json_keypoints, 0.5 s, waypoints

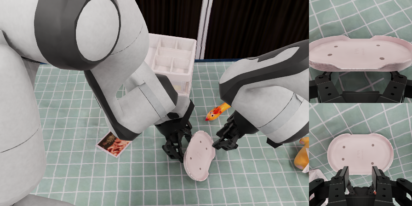R 331 -130 149, 15 40 -91, -93 36 0, 36. L 360 -50 46, -20 -52 -83, -94 35 0, 66. Camera -159 37 795, 69 2 -72, 4 -100 1
{"right": {"points": [312.8, -177.8, 257.7, 357.2, -140.3, 149.0, 305.2, -120.2, 149.1]}, "left": {"points": [383.3, 12.4, 146.0, 319.6, -35.2, 46.4, 400.0, -65.3, 46.4]}}

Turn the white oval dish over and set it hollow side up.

{"right": {"points": [314.8, -170.9, 278.5, 350.7, -155.7, 161.7, 298.7, -135.7, 161.6]}, "left": {"points": [390.9, 26.8, 125.2, 329.9, -11.7, 20.0, 410.3, -42.3, 19.8]}}
